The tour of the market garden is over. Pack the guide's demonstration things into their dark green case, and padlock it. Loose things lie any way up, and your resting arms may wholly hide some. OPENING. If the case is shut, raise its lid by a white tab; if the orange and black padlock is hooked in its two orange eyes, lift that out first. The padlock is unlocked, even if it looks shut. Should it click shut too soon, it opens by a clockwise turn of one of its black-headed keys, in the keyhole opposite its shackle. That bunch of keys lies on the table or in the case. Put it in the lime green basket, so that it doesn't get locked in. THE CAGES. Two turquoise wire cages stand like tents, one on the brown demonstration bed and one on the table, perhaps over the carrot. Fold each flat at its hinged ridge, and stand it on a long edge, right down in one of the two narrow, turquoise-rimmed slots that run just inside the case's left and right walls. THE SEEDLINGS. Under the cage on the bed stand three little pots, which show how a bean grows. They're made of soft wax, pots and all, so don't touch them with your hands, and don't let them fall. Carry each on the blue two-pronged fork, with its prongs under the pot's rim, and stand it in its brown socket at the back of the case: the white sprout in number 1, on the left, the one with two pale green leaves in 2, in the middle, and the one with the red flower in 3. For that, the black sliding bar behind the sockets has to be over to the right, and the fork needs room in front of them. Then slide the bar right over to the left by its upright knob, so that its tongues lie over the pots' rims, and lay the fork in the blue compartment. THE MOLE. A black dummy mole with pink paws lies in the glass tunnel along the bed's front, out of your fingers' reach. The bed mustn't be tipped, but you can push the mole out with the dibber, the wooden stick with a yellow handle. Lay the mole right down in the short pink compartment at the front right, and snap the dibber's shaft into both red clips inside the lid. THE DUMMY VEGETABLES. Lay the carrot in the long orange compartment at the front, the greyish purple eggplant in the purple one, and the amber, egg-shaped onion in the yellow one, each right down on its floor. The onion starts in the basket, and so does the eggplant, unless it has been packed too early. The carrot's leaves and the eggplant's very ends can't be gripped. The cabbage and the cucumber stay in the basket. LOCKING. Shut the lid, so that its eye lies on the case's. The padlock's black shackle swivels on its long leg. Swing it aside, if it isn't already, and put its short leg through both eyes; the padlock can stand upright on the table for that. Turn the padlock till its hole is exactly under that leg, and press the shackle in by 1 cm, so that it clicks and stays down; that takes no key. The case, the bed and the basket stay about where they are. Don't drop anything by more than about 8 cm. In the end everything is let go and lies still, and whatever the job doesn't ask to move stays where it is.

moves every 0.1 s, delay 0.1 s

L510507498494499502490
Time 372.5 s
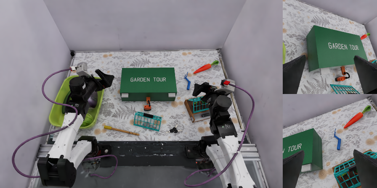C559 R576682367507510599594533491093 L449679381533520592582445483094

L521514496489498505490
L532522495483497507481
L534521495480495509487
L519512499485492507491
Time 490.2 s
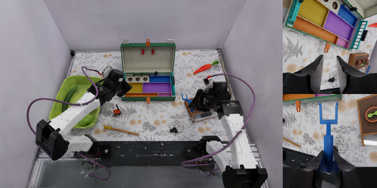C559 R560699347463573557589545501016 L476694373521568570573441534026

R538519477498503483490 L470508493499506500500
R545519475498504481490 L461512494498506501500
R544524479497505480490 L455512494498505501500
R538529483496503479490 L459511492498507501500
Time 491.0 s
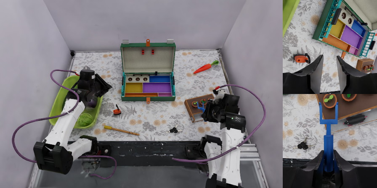C559 R577707337489579561598518494016 L448694374518567572572442537026

R520521506498505486490 L466512490498510500500
R517512506500505489490 L469512490498510499500
R515506506501505492490 L476511491499510499500
R513511507500505492490 L491510493499511498500
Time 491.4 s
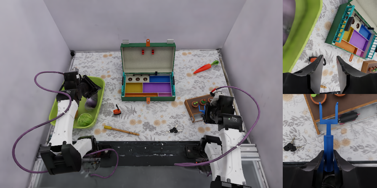C559 R580713337497581558599508493016 L434696373517568571573443538026

R512518508499504492490 L503507495499510497500
R511520507499504493490 L509505496500509497500
R511518508500504494490 L507504497500507497500
R511515509500504495490 L506504497500506497500
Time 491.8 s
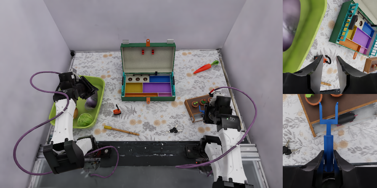C559 R581716338501582558600504492016 L432697372520569570575443535026

R509513509501504495490 L505504498500505497500
R508513508500503496490 L504504498499504497500
R508514508500503496490 L503505498499502498500
R508514507499503496490 L502505498
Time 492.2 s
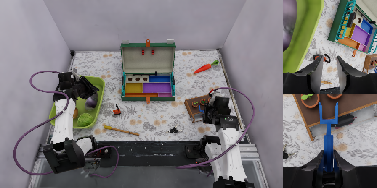C559 R582719339502581558600503492016 L433697372524568569575442531026

R508514507499503496490 L501504498
R508511505499503496490
R507508504500503497490
R507506503500503497490 L499498501
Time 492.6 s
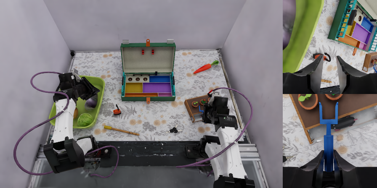C559 R582721341503581558600503491016 L433698371525569568575442531026

R507506502500503497490
R507506502499502497490
R507506501499502497490
R506505501499502497490
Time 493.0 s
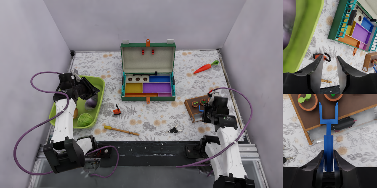C559 R583722341503581559600502491016 L433698371525569568575441531026

R505503501499502497490
R503502501
R502500501
hold
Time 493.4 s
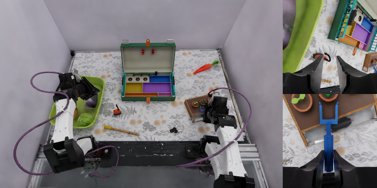C559 R584723341507581558599499489016 L433698371525569568575441531026

hold
hold
hold
hold
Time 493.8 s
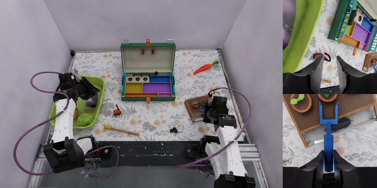C559 R584723341507581558599499488016 L433698371525569568575441531026

hold
R499501501
R499503502
R500504507499500501490
R501504512
R502503515
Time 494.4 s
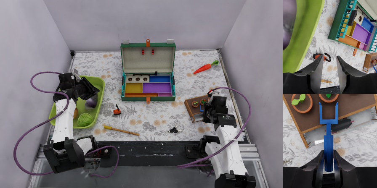C559 R584724342507582557599499489016 L433698371525569568575442531026

R502500516
R502496516
R501496511
R501495511
